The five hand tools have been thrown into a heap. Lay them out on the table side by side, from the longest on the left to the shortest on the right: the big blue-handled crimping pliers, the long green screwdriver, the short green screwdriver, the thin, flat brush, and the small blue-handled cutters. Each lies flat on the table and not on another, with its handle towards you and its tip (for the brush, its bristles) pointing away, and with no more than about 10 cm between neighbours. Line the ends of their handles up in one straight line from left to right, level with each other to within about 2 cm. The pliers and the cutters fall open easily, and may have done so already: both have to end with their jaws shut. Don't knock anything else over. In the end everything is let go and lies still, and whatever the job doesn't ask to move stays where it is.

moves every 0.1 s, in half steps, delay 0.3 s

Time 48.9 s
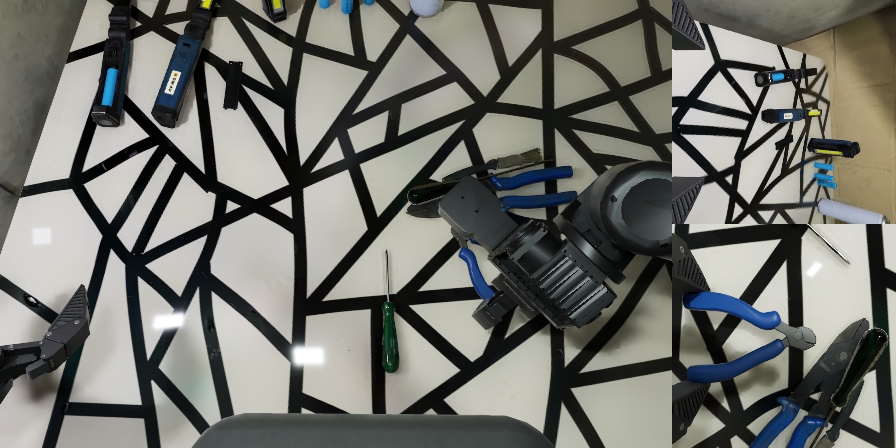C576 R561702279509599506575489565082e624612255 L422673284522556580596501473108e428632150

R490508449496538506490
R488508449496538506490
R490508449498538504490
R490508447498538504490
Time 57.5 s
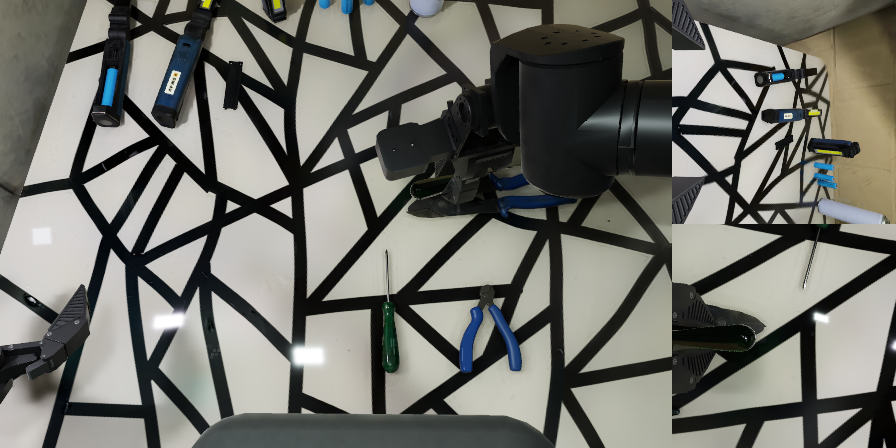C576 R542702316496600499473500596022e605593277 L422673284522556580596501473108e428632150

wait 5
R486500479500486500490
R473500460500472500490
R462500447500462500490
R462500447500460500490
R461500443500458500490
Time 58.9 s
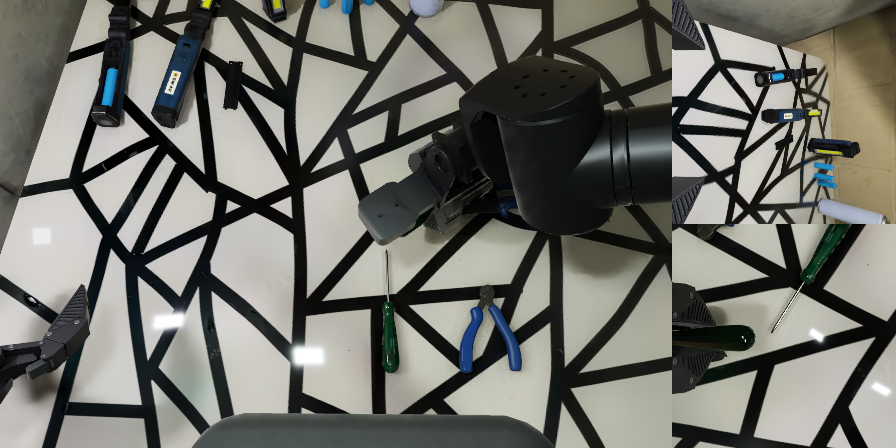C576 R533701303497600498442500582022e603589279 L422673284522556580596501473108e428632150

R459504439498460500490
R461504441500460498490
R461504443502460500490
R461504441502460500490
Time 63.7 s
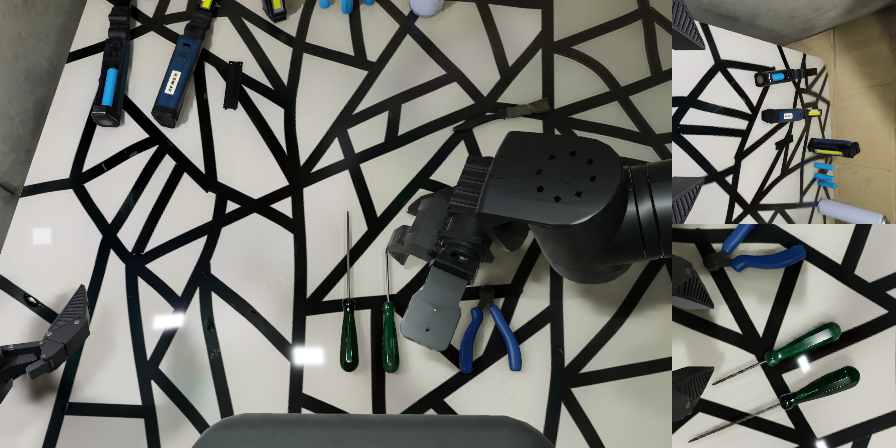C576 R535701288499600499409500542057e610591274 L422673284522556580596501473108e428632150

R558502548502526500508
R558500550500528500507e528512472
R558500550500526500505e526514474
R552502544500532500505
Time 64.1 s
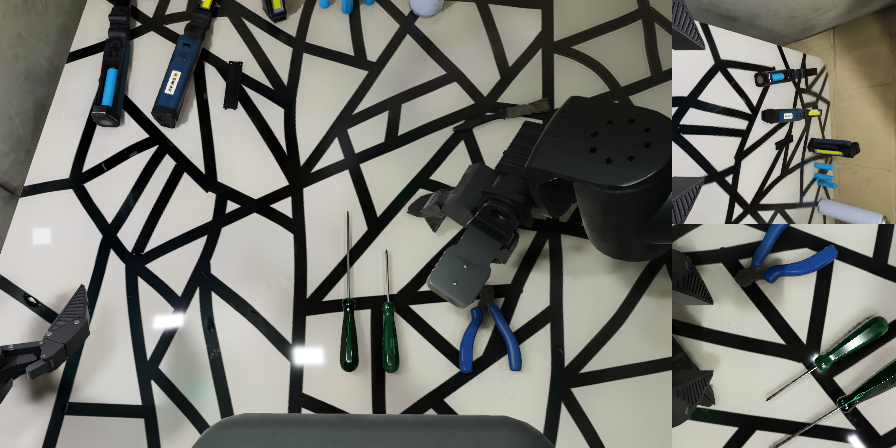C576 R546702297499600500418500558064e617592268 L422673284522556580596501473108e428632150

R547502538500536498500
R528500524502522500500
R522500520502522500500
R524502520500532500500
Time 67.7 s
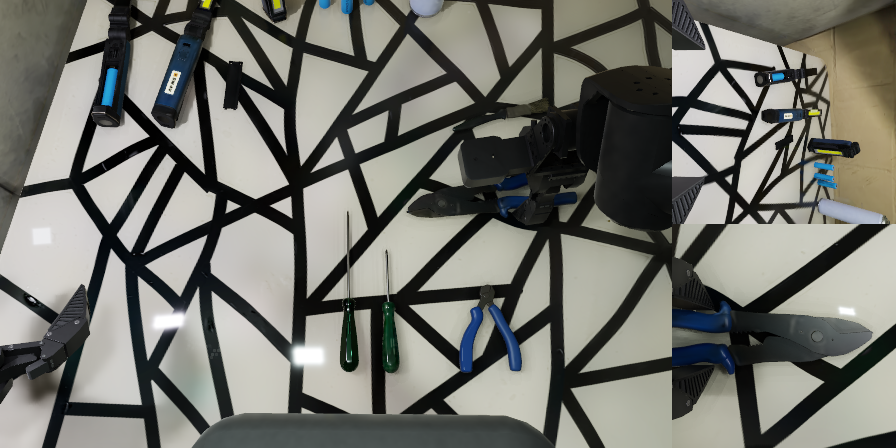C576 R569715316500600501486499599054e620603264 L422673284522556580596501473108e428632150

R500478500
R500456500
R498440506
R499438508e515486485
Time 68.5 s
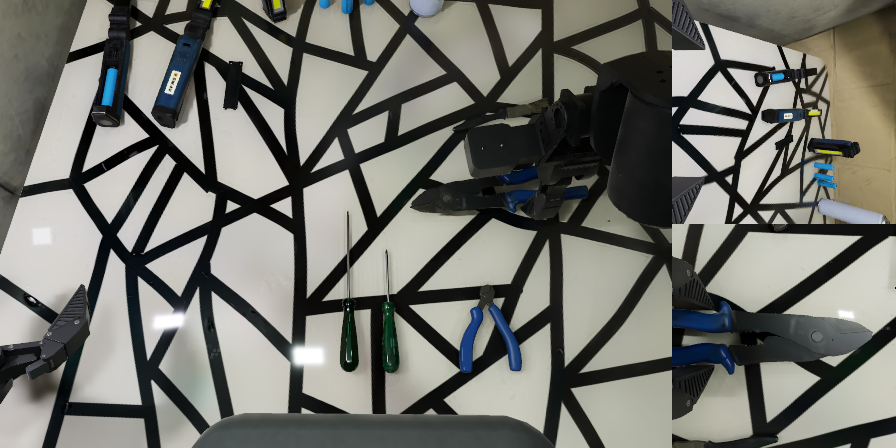C576 R569705315501600500485500599054e622600262 L422673284522556580596501473108e428632150

hold
R479498490500514500490
R458498477500526500490
R433498467500530502490
R427498466500534502490
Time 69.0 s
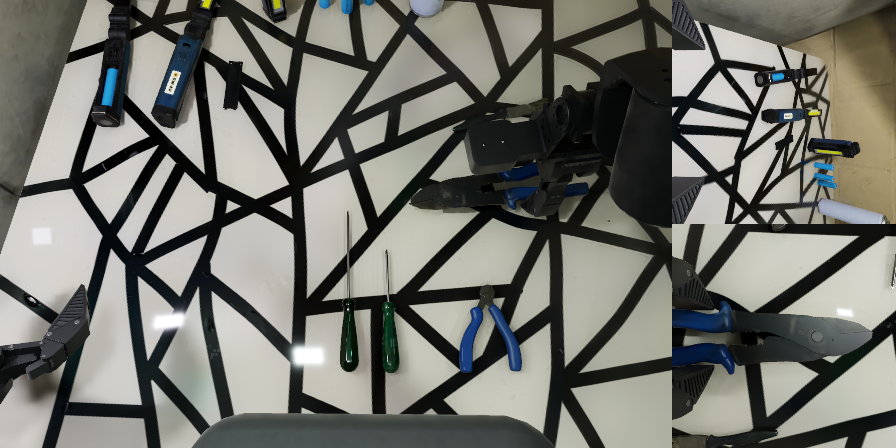C576 R569704315501600501488500599054e622601262 L422673284522556580596501473108e428632150

R425498466500536502490
R423500466498536504490
R423502464498536504490
R425500466500538504490
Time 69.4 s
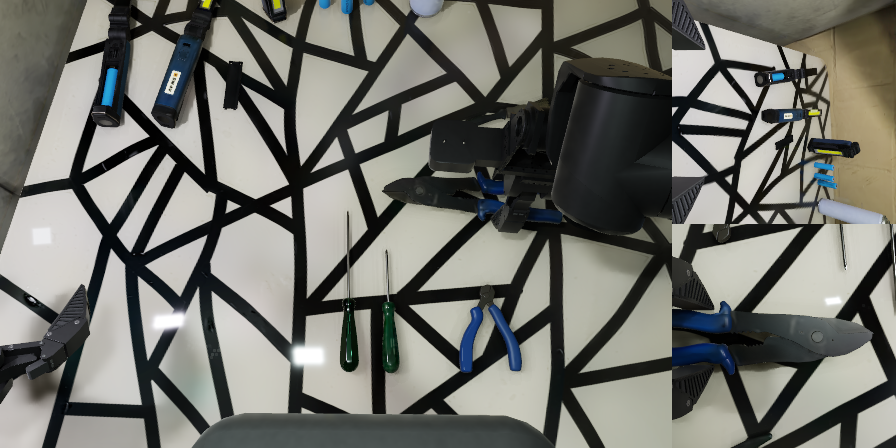C576 R558704309502600501513499599054e615607267 L422673284522556580596501473108e428632150

R427494470500544500490e449506534
R417488464500550502490e453496534
R407486459500558500490e456490532
R412488459500562498490e460494525
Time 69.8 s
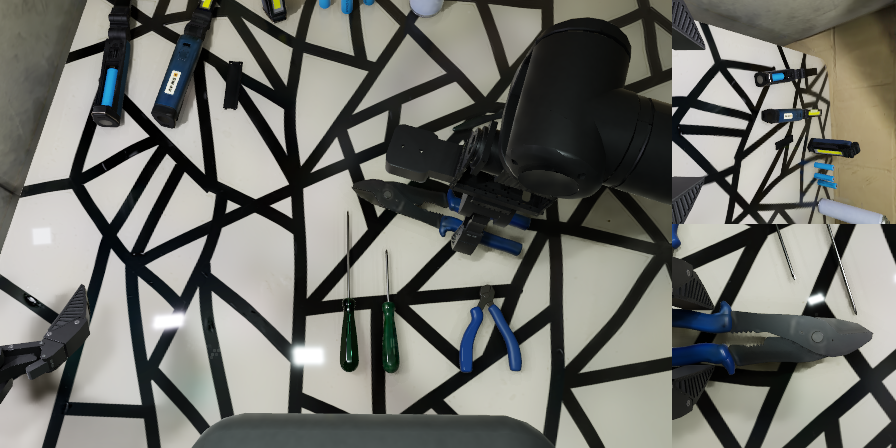C576 R547705303500600500533500594054e607616272 L422673284522556580596501473108e428632150

R423492460498562494490e465504519
R435500459498554494490
R439504463500540498490
R437504459498536500490
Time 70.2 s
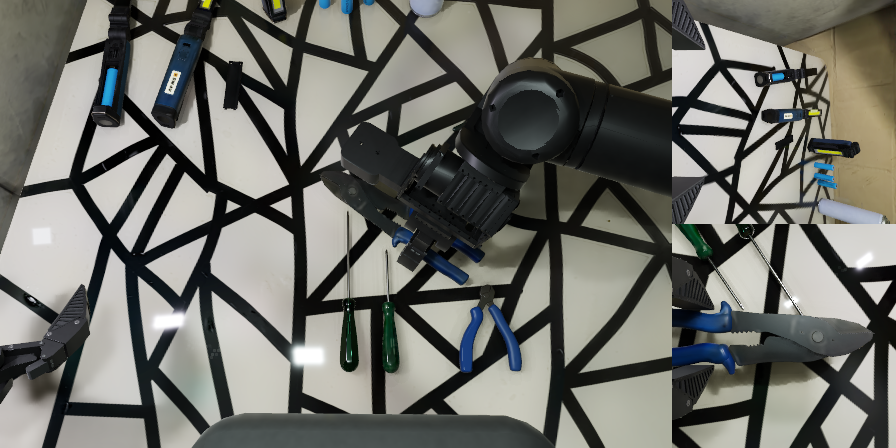C576 R531703296497600501560501580054e601616276 L422673284522556580596501473108e428632150

R434504457498536500490
R434504457498536500490
R432504457498536502490e461516509
R431504459500536502490e455510512
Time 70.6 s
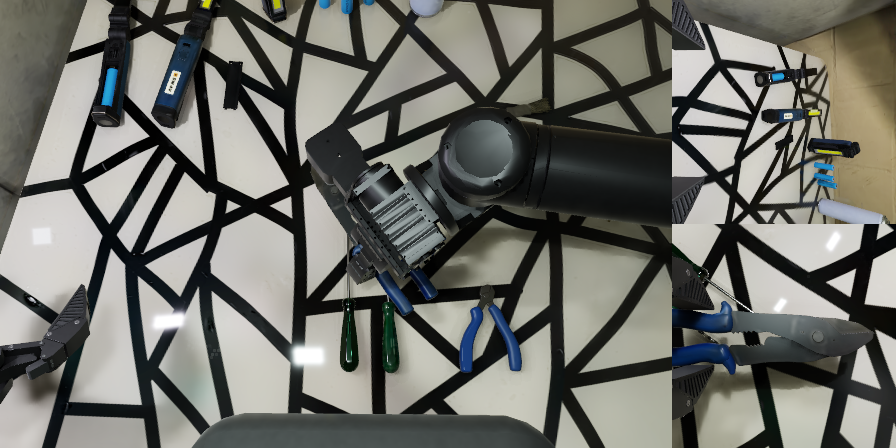C576 R518704289500600502583499556054e595621277 L422673284522556580596501473108e428632150

R435502463502534500490
R435502461500536500490
R432506455498536500490
R430506457498536502490e434518505
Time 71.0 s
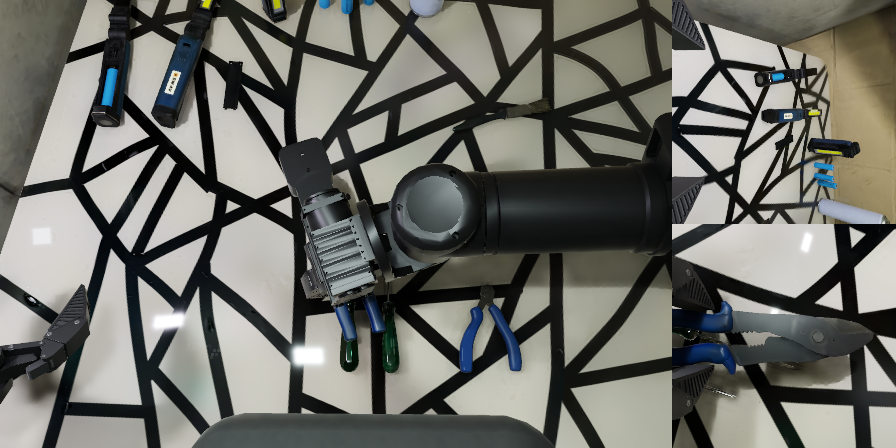C576 R505704282500600502595499530054e587626278 L422673284522556580596501473108e428632150

R447530466498526502490e444506506
R471550482502514500490
R490546495502508498490
R498530494
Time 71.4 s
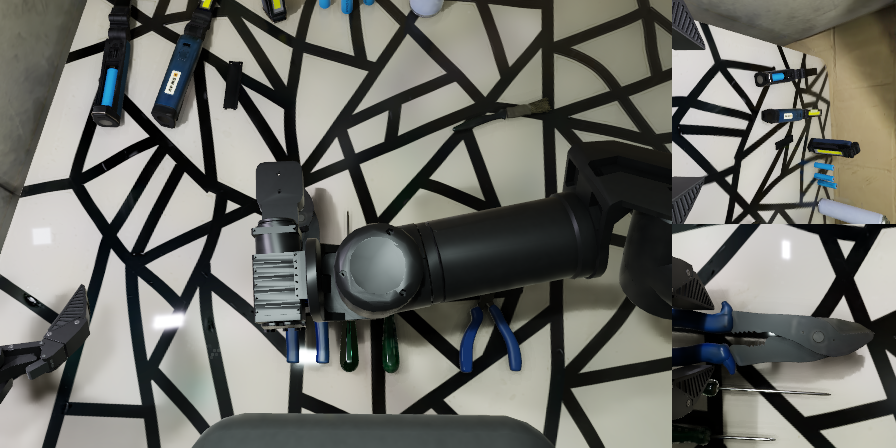C576 R492706275500600501600500505054e576632277 L422673284522556580596501473108e428632150

R500512500500500500516e491482513
R500504500500500500516e493480513
R498498506502500500514
R498500500500500500506
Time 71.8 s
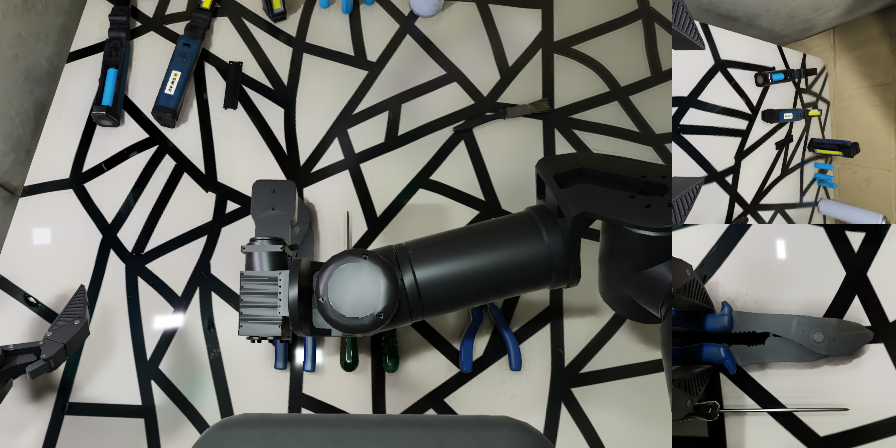C576 R490714273500600501600500500054e572634277 L422673284522556580596501473108e428632150

hold
hold
hold
hold
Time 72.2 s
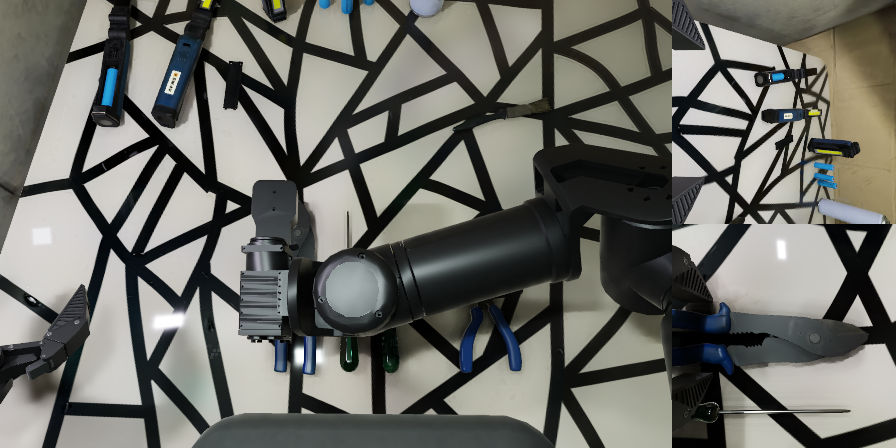C576 R489714273500600501600500500068e571631278 L422673284522556580596501473108e428632150

R500476502
R500452502
R498438502
R500438502e498448526
R498462502e496456522
R499484508
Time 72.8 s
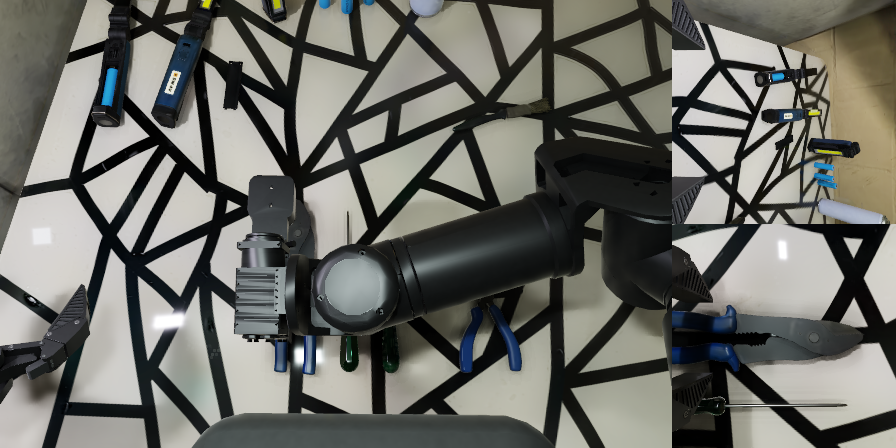C576 R490708273500600501600500500068e571629279 L422673284522556580596501473108e428632150

hold
hold
hold
hold
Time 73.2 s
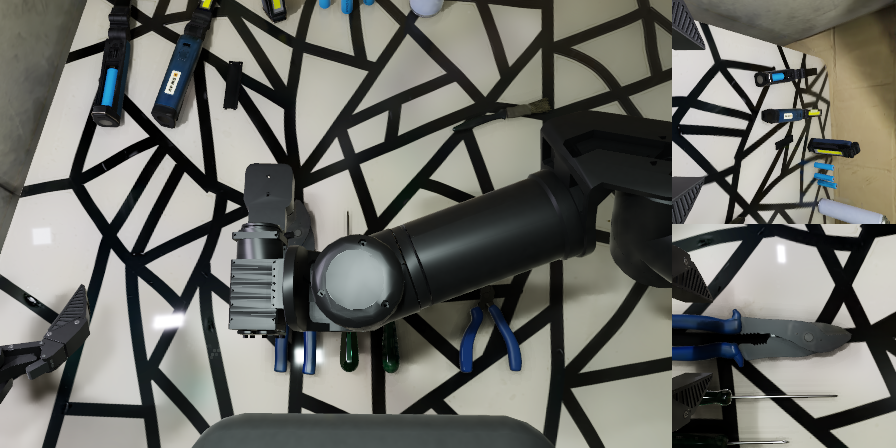C576 R490702274500600501600500499068e572623282 L422673284522556580596501473108e428632150

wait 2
R522500520500490500500
R543500539500480500500
R561500557502478498495e551440514
R561500559502476498495e547436514
R563498563504476498500
R543498543502486498500
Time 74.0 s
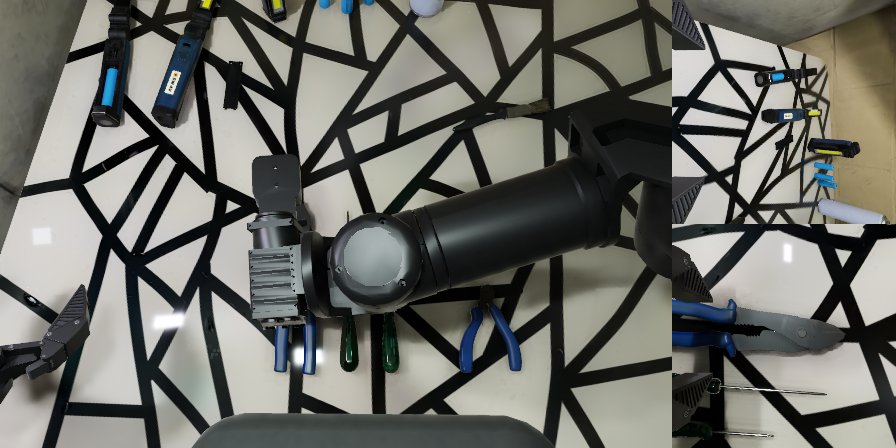C576 R494702277499600500600501510068e576620283 L422673284522556580596501473108e428632150

R541498541502486498500
R548500544500480500500
R561500559502478500500
R542500543502486498500
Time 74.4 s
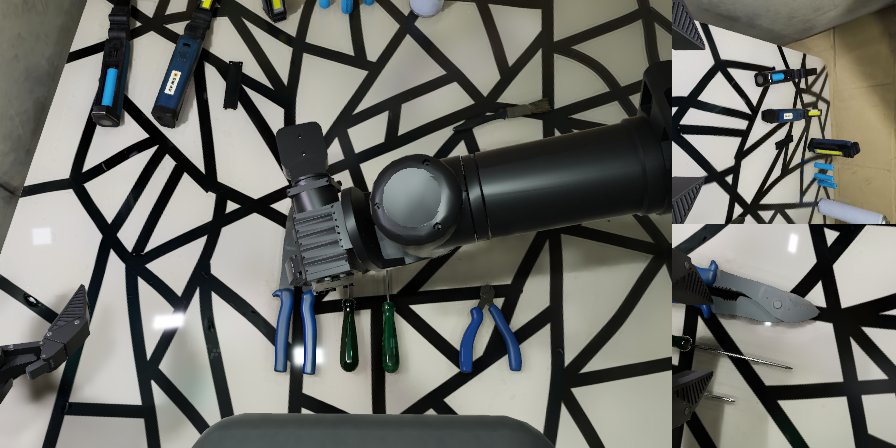C576 R504702286500600501597500525064e584610284 L422673284522556580596501473108e428632150

R541500541502486498493
R550500544500478500493
R563500559502478498494
R543498543502488498500
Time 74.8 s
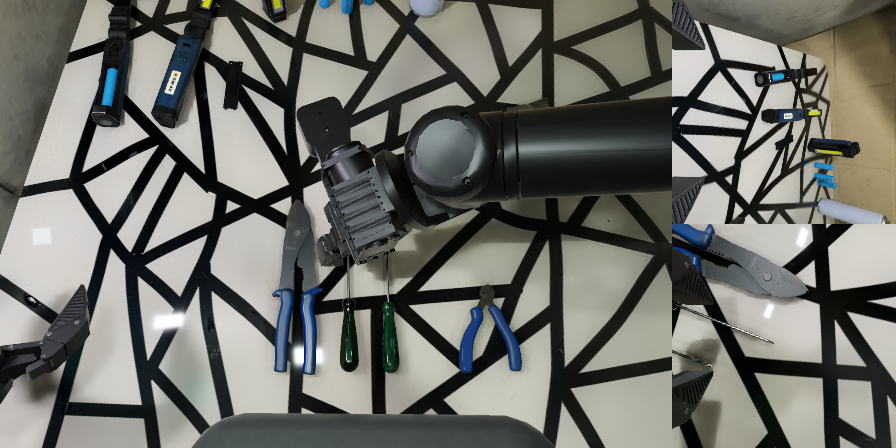C576 R512702294499600501592500539063e589605284 L422673284522556580596501473108e428632150

R541498539500486498500
R550500544500478500500
R563498559502478498500
R543498541502488498500
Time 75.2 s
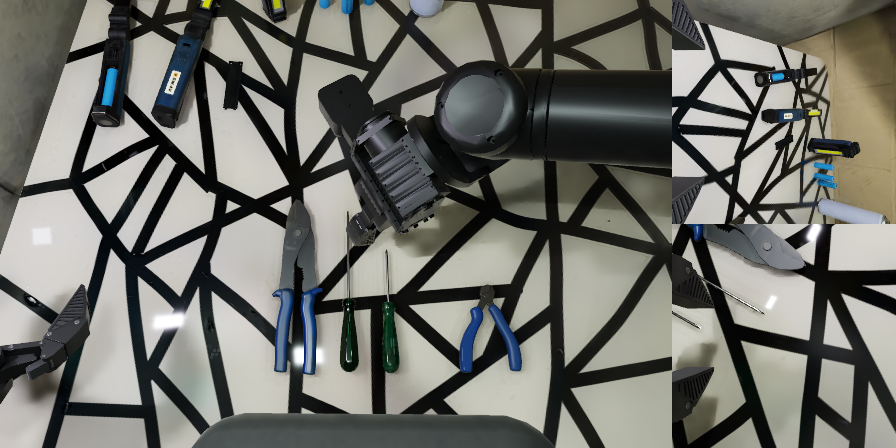C576 R521702301499600501586501552057e592601283 L422673284522556580596501473108e428632150

R541498541502488498493
R550500544500478500493
R561496557502478498495
R539496537500488498500
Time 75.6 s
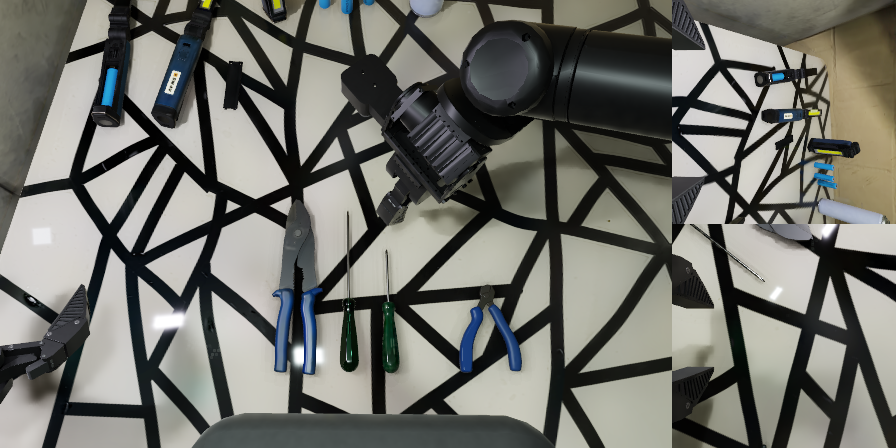C576 R530702310499600501577500563056e594598283 L422673284522556580596501473108e428632150

R539496537500486500495e508506495
R550498544500478500500e512504495
R558500550500478500500
R539500531500486498500
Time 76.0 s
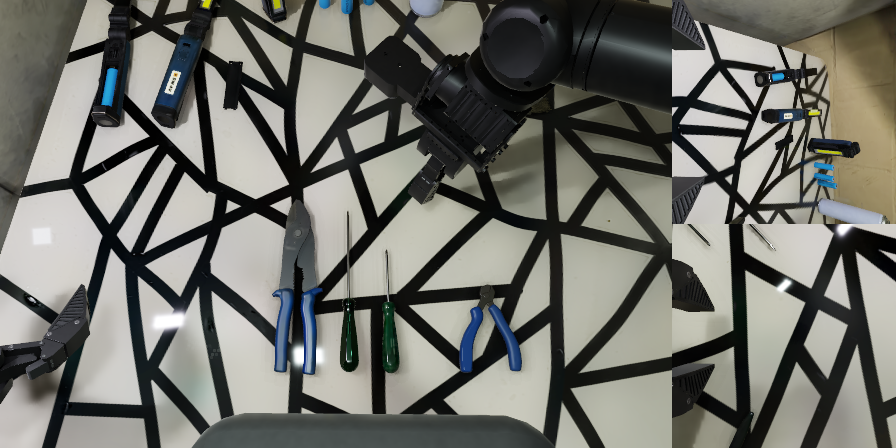C576 R539702318499600500567500574051e595597283 L422673284522556580596501473108e428632150

R541498533502486498500
R551500542500480500500
R562498551502476498500
R543498533502486498500
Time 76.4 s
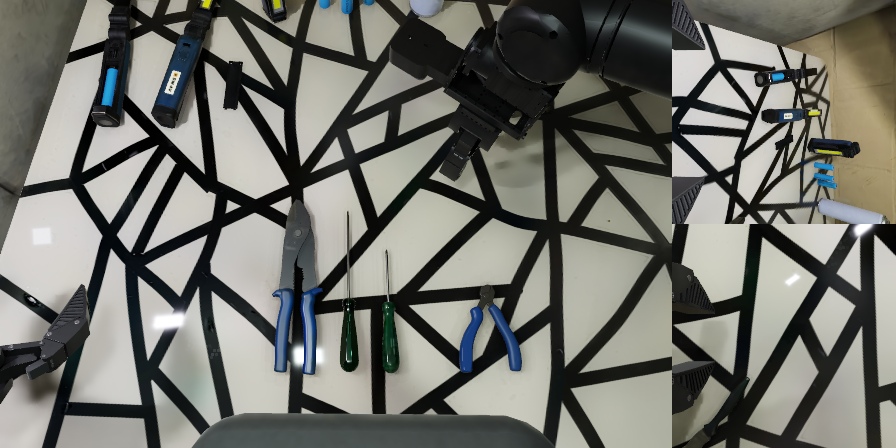C576 R548702326499600500556500583047e597596282 L422673284522556580596501473108e428632150

R541500531500482498494
R549500540500472498494
R551498538502478498500
R542500529502476498500
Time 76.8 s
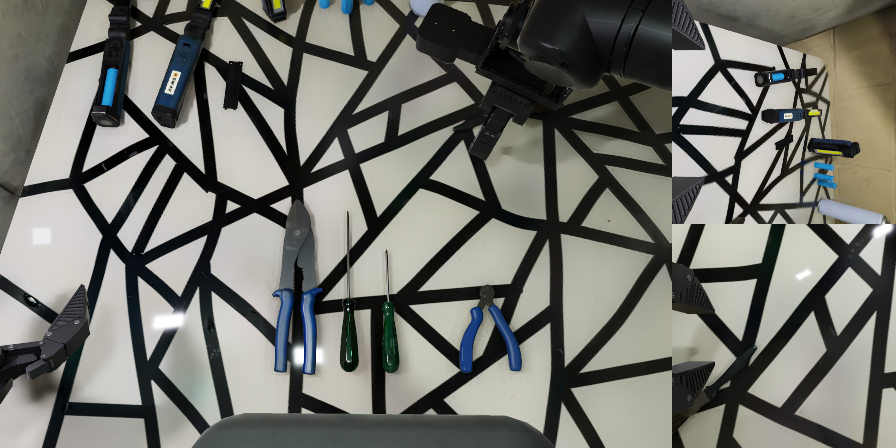C576 R556702334499600500543501590046e599593281 L422673284522556580596501473108e428632150

R538500529502466498500
R538500525500462498500
R536500523500466498500
R525500516502482498500
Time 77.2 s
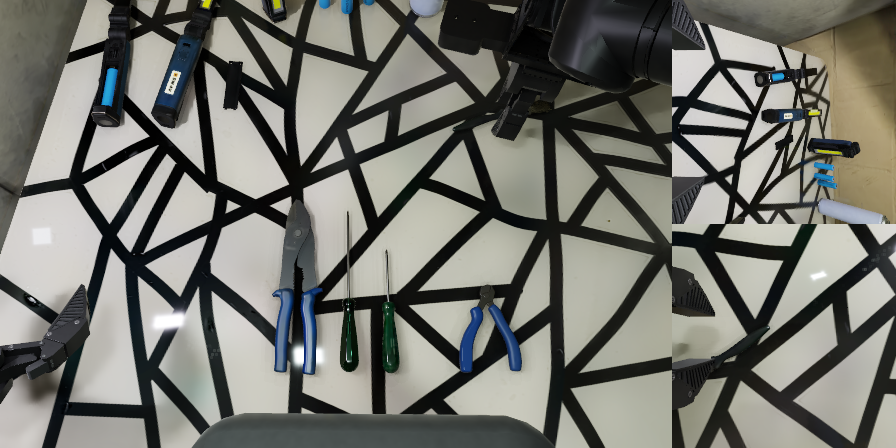C576 R563702340499600500523500597041e600590280 L422673284522556580596501473108e428632150

R521500512502482498500e511508493
R517498513500476500500e513510493
R517502511500480500500
R515504507500490500500
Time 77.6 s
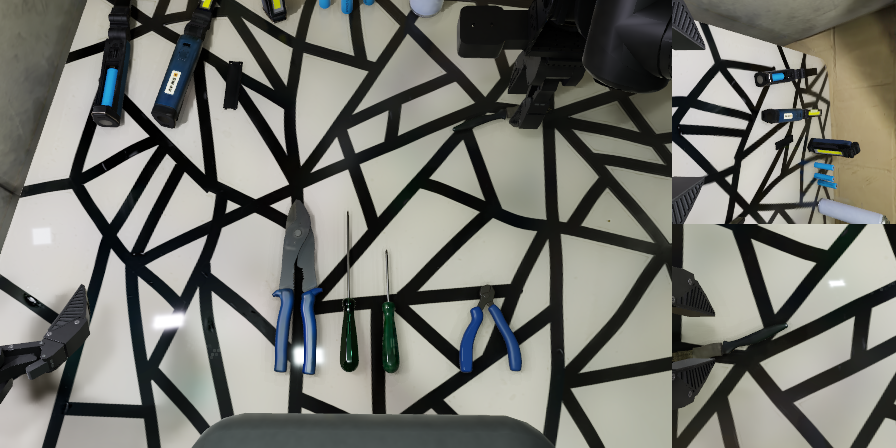C576 R568701344500600500501500600041e602589279 L422673284522556580596501473108e428632150

R512504505500488500500
R515504509500484500500
R517504509500484498500
R519504509500484498500
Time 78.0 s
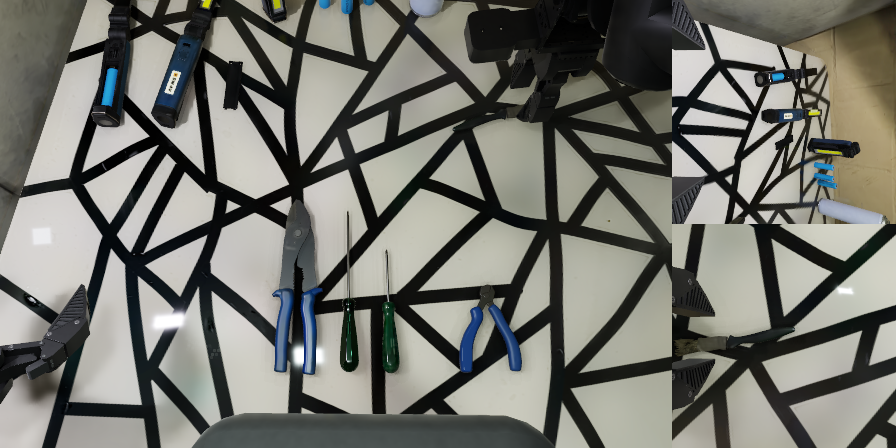C576 R569701346500600500487500599041e603590279 L422673284522556580596501473108e428632150

R510502505500488500500
R508502503
R506504500
R506504500
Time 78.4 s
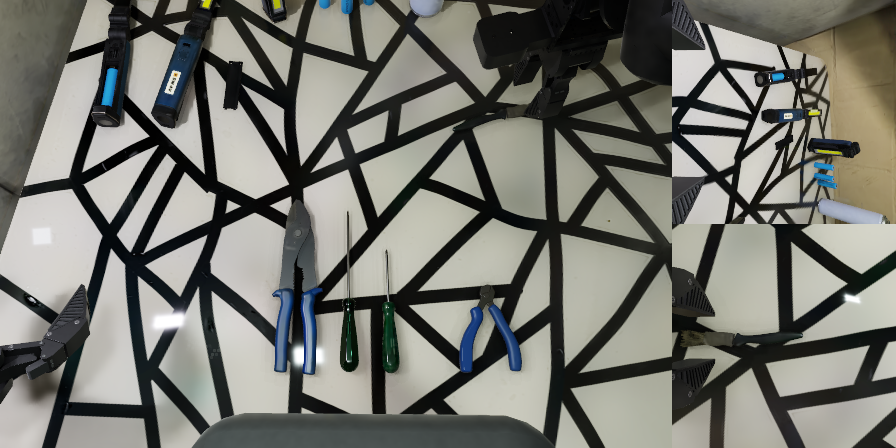C576 R571701347500600500475500597041e603590278 L422673284522556580596501473108e428632150

R506504500
R506502500
R504502500
hold
hold
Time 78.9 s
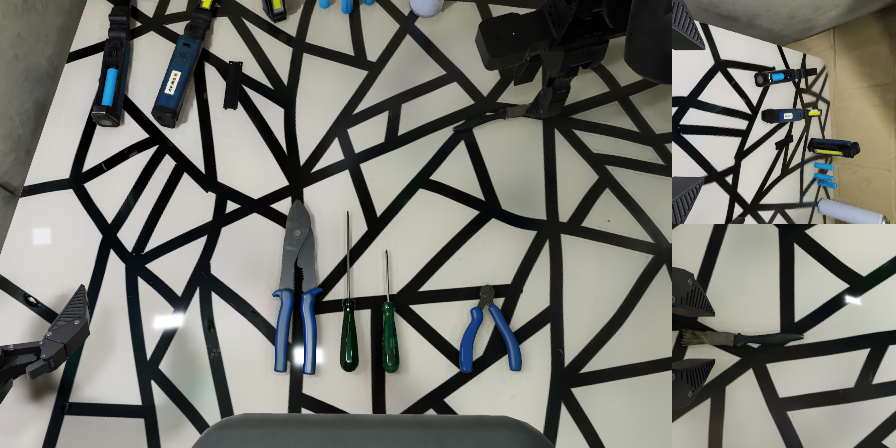C576 R572701347500600500474500597041e603590278 L422673284522556580596501473108e428632150

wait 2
R500520502
R498538502500498500500
R496554498
R496558498
R496544498
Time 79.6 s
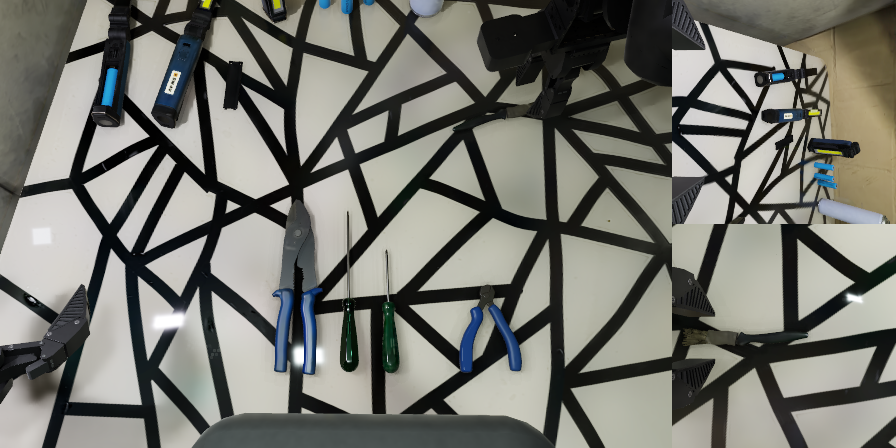C576 R573704348500600500474500597041e603592279 L422673284522556580596501473108e428632150

R494530498
R494514502500498500489
R496508500500498500489
R496502500500498500462
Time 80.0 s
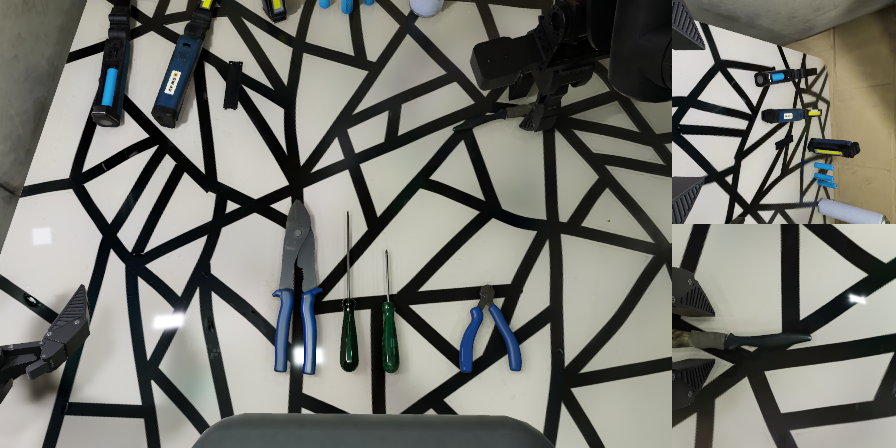C576 R573713348500600500474500597041e600598280 L422673284522556580596501473108e428632150

R496502496498498500466
R496504494498498500477
R498506494498500500484
R498506494498500500484
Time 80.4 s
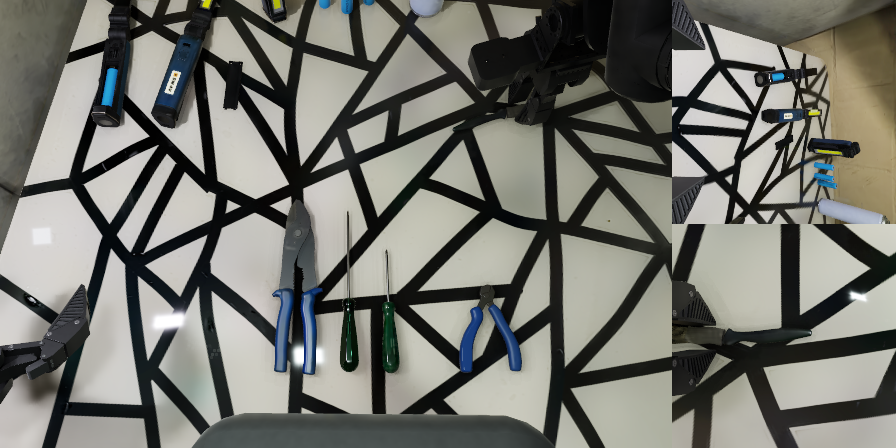C576 R572714349500600501473499596021e599599280 L422673284522556580596501473108e428632150

R498504494498498500484
R498480494
R498456494
R498436502e527470486
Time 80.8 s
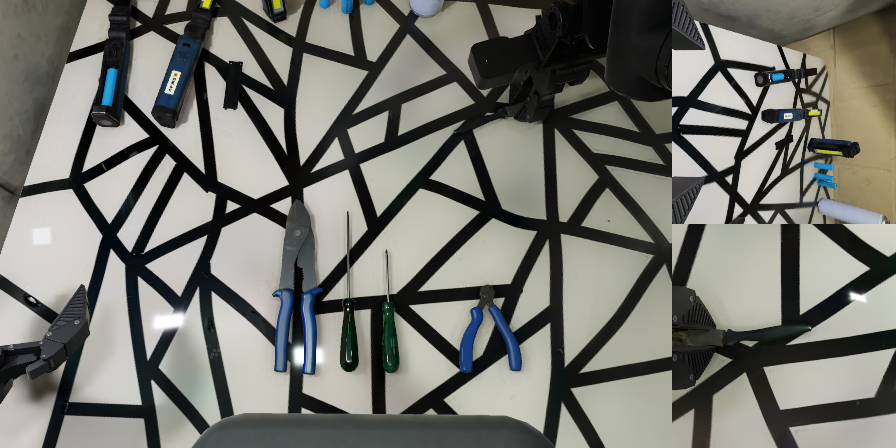C576 R572714349500600501473499596017e600598280 L422673284522556580596501473108e428632150

R497430508e529472486
R494456506
R495480508
R498494502
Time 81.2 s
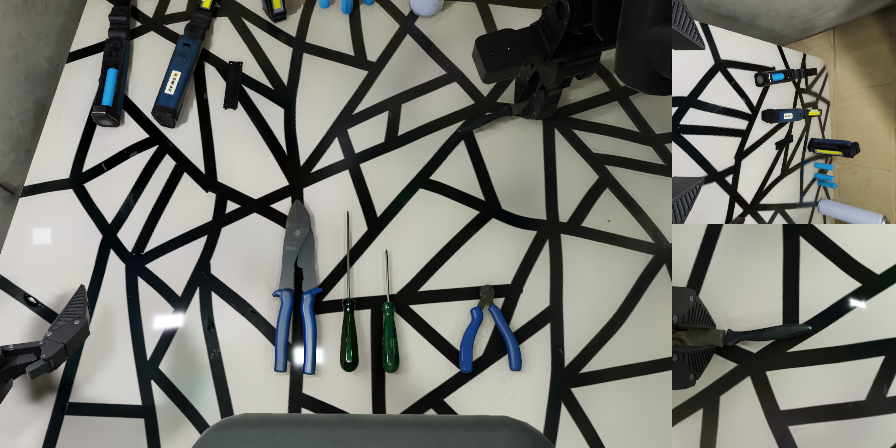C576 R573707347501600499472501596017e602595279 L422673284522556580596501473108e428632150

R498496502
R498496502
R500494502
R500494502
R500496502
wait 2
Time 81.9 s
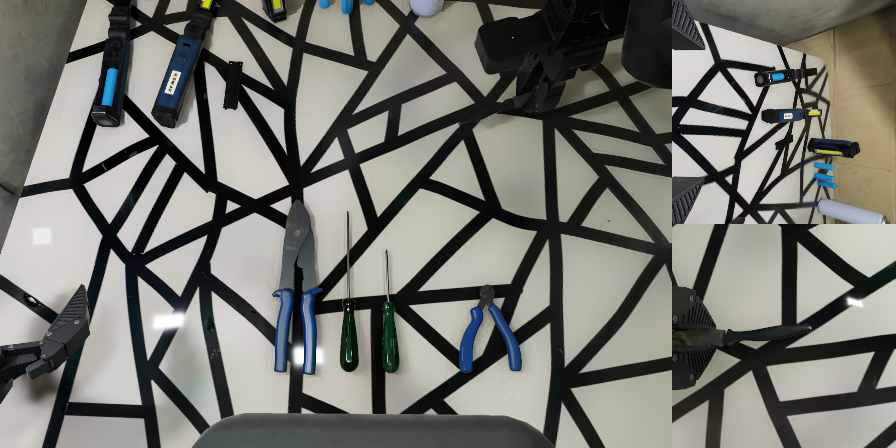C576 R572703348500600499472501596017e604593278 L422673284522556580596501473108e428632150

hold
R488500479502490500490
R474500456500478500490
R467502438498470500490
R465500437500468500490
R474500450500478500490
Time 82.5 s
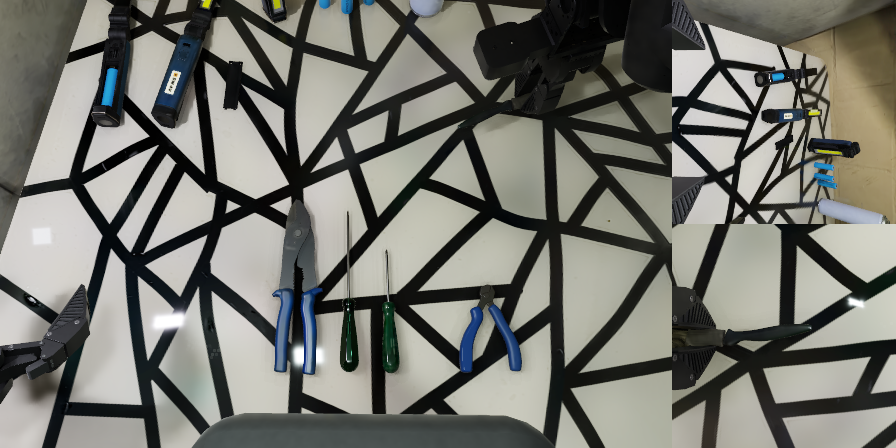C576 R571703345500600500468500595017e605592277 L422673284522556580596501473108e428632150

R474500450500478502490e521500484
R470500444500472502490e523502482
R472502448498476502490
R472502446498476500490
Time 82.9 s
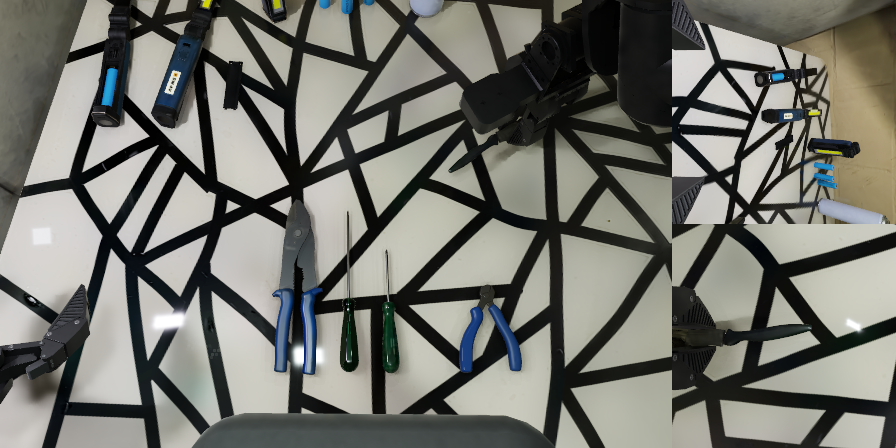C576 R565703334501600500450500587017e609589275 L422673284522556580596501473108e428632150

R469502442500472500490
R472502448498476500490
R474502450498476500490
R469500442500472500490
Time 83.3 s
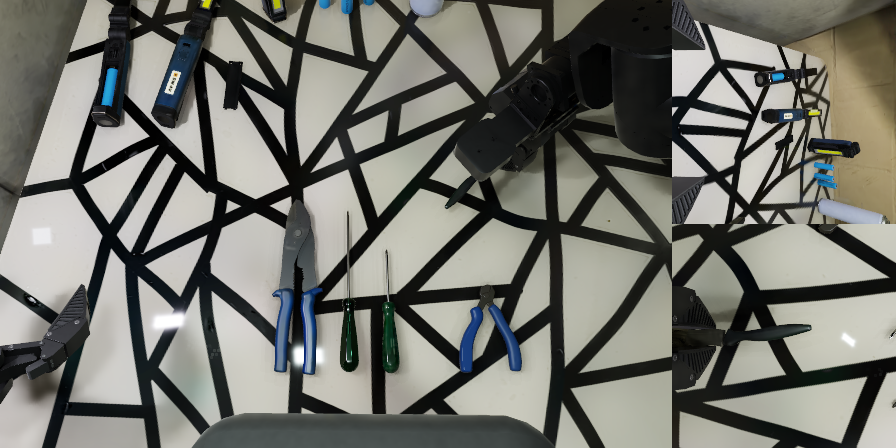C576 R559703324500600501435500576017e612589272 L422673284522556580596501473108e428632150

R474502448498476502490e511508491
R474502448498476502490e509510493
R469506440498472500490
R472504444498476500490
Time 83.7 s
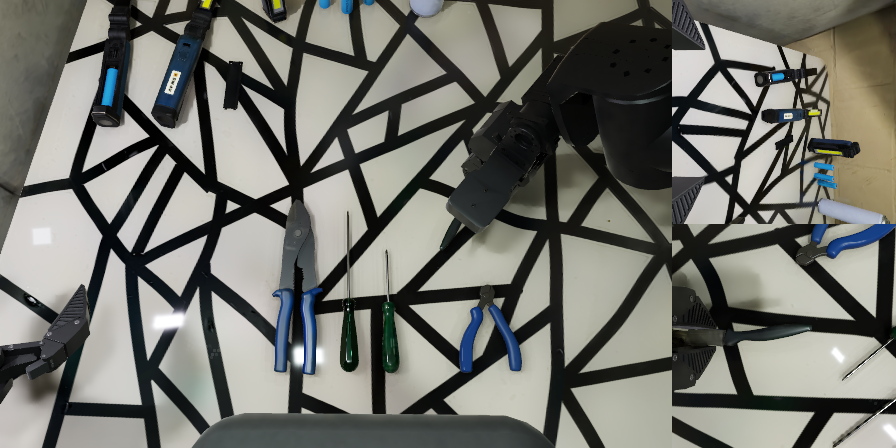C576 R553703314501600501422500563017e613588271 L422673284522556580596501473108e428632150

R474504446498476500490
R467504440498470500490
R472506448498476500490
R474504448500476500490e498512502
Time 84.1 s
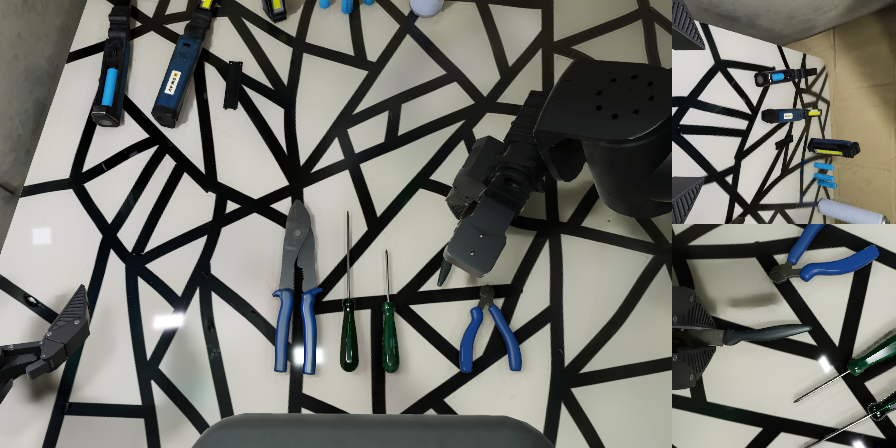C576 R548703304500600500413500549017e614589271 L422673284522556580596501473108e428632150

R469506440500472500490e496516504
R472508444496478502490
R472510444496476500490
R467514438498470500490
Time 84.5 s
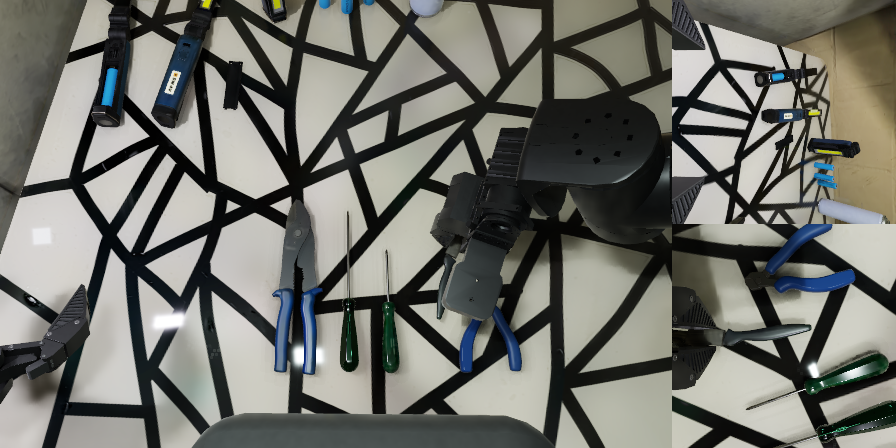C576 R543703294501600501405500532017e613589272 L422673284522556580596501473108e428632150

R473514442498474500490
R487534465498486500490
R492554479498492500490
R499550484
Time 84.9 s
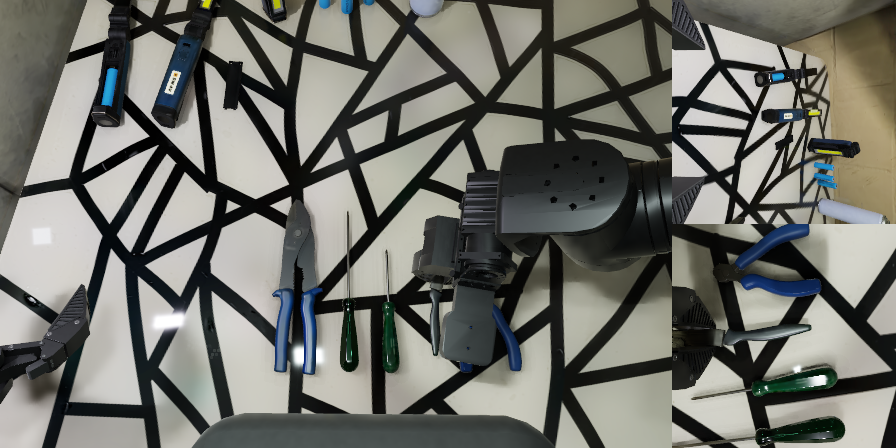C576 R537705284500600501401500515017e610591274 L422673284522556580596501473108e428632150

R501532490e496528502
R500514496498500500518e502518498
R500506496498500500518
R500502498500500500515
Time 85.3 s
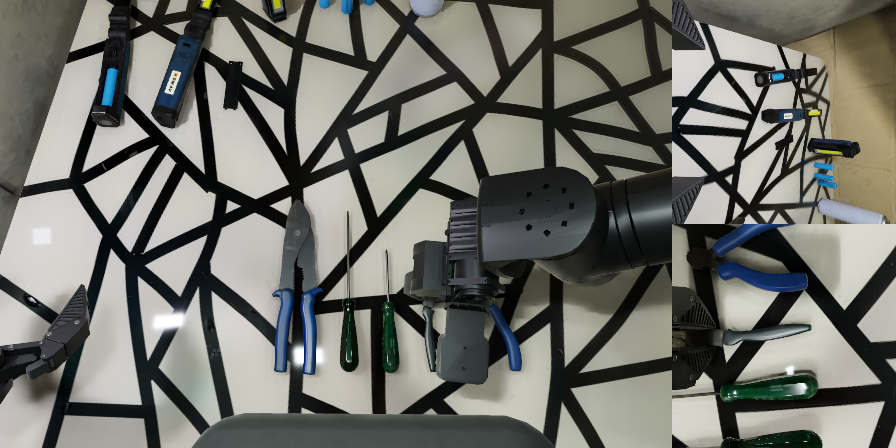C576 R535713280500600500400500509017e607595276 L422673284522556580596501473108e428632150

R502504496500500500507
R502504496
R502504494
hold
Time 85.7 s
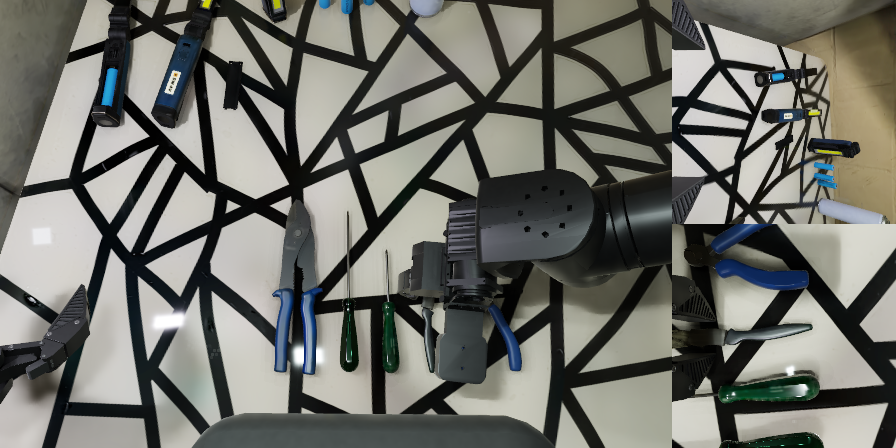C576 R535714280500600500400500509032e607596276 L422673284522556580596501473108e428632150

hold
R500476500
R500452500
R496436504
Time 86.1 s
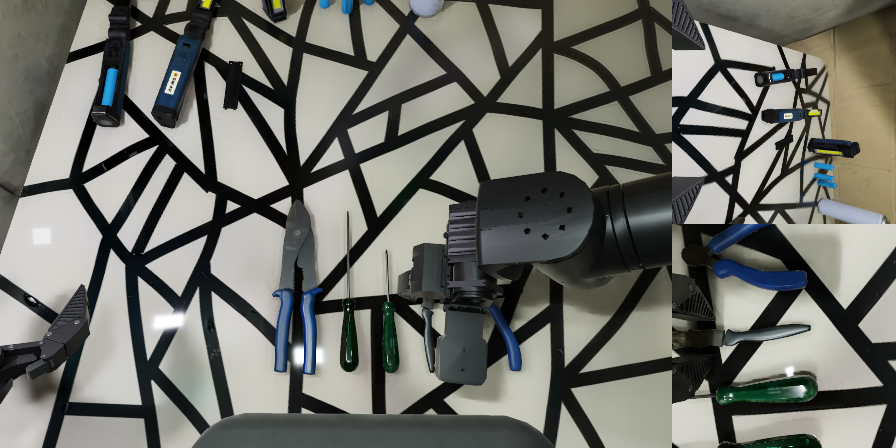C576 R535714280500600500400500509033e607596276 L422673284522556580596501473108e428632150

R496436506
R496462506
R496486506e506502496
hold
